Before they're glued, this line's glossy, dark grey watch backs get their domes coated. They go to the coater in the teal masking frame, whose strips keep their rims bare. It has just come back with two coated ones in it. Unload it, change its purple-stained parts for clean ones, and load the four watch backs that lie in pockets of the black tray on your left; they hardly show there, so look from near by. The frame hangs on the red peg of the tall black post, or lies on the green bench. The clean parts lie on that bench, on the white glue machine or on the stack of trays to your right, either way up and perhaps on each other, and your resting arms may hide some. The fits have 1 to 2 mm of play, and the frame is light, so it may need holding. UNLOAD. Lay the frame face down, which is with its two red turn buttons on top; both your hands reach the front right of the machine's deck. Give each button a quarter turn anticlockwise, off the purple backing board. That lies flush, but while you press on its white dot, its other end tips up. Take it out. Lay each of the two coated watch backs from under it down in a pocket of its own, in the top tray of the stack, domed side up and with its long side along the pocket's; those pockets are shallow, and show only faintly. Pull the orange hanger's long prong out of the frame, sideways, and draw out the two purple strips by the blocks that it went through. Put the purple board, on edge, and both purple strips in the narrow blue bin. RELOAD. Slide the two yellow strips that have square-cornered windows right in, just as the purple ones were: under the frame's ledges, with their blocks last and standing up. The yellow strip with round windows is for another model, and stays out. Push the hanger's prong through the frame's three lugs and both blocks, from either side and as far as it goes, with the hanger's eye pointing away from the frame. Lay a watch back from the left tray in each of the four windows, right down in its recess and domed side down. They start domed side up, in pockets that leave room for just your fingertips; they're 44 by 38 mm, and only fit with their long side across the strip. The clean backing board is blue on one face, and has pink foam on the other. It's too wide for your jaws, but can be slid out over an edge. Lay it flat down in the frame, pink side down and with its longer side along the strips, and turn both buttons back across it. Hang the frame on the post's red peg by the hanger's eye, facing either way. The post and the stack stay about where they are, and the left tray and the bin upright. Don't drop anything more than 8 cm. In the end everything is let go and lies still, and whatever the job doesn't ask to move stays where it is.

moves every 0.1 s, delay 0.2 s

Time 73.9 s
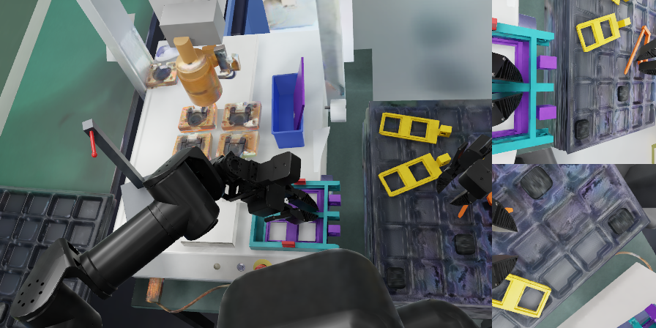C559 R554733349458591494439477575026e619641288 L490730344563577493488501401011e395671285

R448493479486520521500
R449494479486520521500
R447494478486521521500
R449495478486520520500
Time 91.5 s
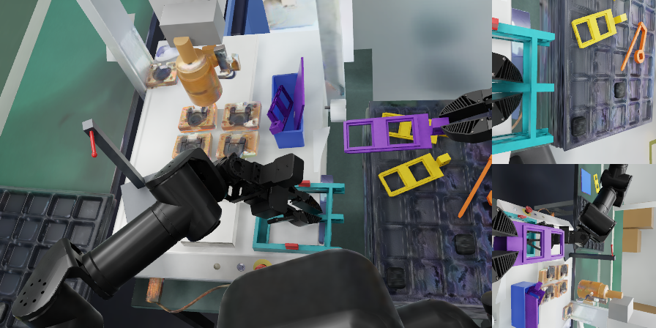C559 R540655345410544507505495600016e608592268 L492730343564577492486501401011e395672285

R484479516526479494490 L494500506
R484487516525479494490e511528531 L494501506
R483490517526479495490e510532534 L494501506
R483492517526479496490 L494500506
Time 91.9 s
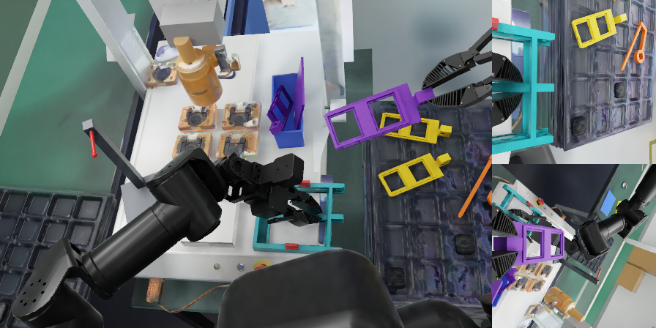C559 R533643350414551496473462588016e610596276 L492730343564577492486501401011e395672285

R483495517525479495490 L494500506
R483496517525479495490 L494501506
R483497517525479495490 L494501506
R482498517525480494490 L494500506
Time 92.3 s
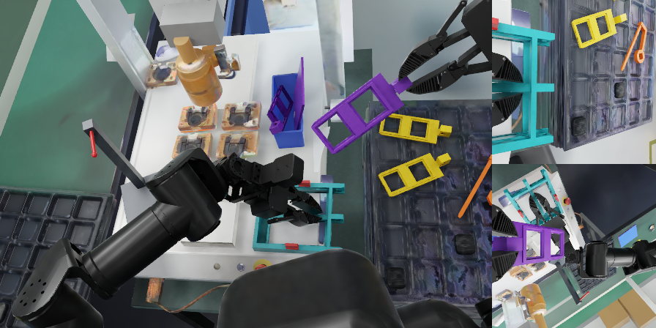C559 R526642356422561490444438555016e609605291 L492730343564577492486501401011e395672285

R481499518524480493490 L494500506
R481497518524479493490 L494501506
R481497518524479493490e470502532 L494501506
R480496518524479493490e471506529 L494500506
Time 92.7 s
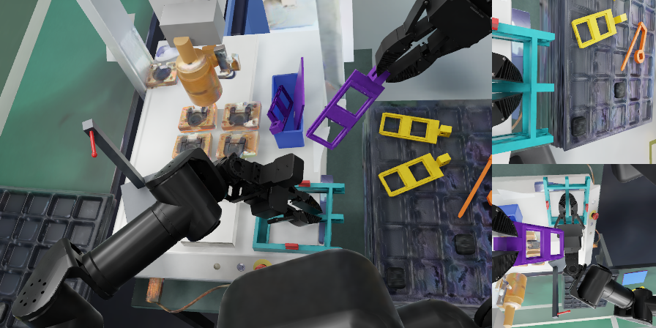C559 R519643361432573491427433509016e598602306 L492730343564577492486501401011e395672285

R478495517524479494490 L494500506
R476494517524479493490 L494501506
R476493516524479493490 L494501506
R474493515523478492490 L494500506
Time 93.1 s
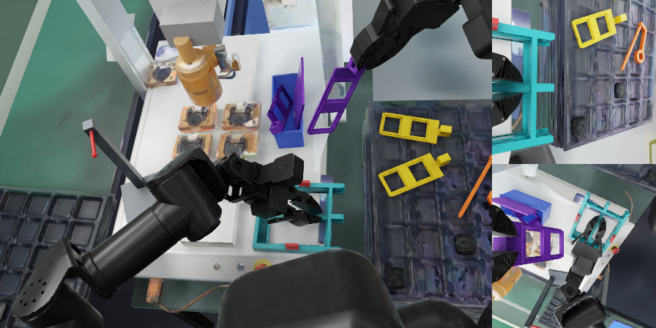C559 R513644369445583499423449463016e585603317 L492730343564577492486501401011e395672285

R474493514523478492490 L494500506
R476492517527476488490e478483499 L494501506
R472492518530474487490e482491502 L494501506
R468491519531472485490e485493502 L494500506
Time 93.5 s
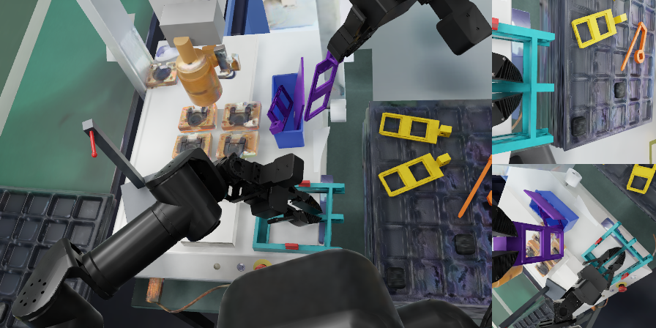C559 R505644375454588511432473432016e575601321 L492730343564577492486501401011e395672285

R466492518531472485490e487491499 L494500506
R467495516530473484490 L494501506
R472500511526477485490 L494501506
R476506513523480486490 L494500506
